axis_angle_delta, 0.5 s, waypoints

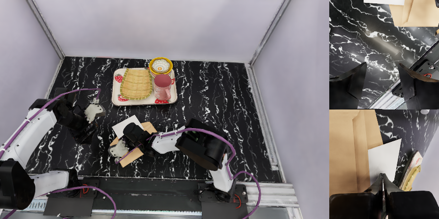R 258 109 17, 41 64 -65, 49 45 75, 0. L 195 266 100, 14 -36 -92, -79 -61 12, 64. Camera -128 -50 870, 52 -1 -86, 3 -100 2

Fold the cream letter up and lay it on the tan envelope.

right position: -0.9 -1.0 2.9; rotation: -0.26 0.25 0.93 1.4
left position: 7.7 -8.1 -2.6; rotation: -0.26 -0.86 0.44 0.2; gripper: 6.4
